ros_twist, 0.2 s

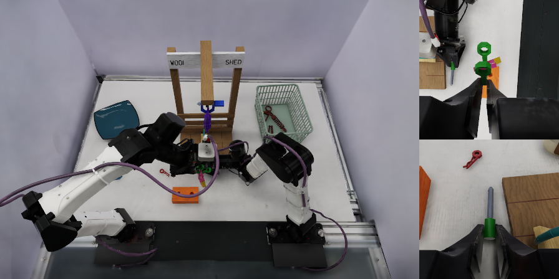R 260 46 18, 7 97 -25, 100 -7 -1, 14. L 147 54 246, 3 -70 -71, -100 -4 1, 6. Camera -165 14 956, 51 -1 -86, 0 -100 1

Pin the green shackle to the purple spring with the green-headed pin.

right_twist: {linear: {x: -0.019, y: -0.008, z: 0.031}, angular: {x: -0.05, y: 0.03, z: 0.01}}
right_gripper: {position: 0.000}
left_twist: {linear: {x: 0.000, y: 0.000, z: 0.000}, angular: {x: 0.00, y: 0.00, z: 0.00}}
left_gripper: {position: 0.000}
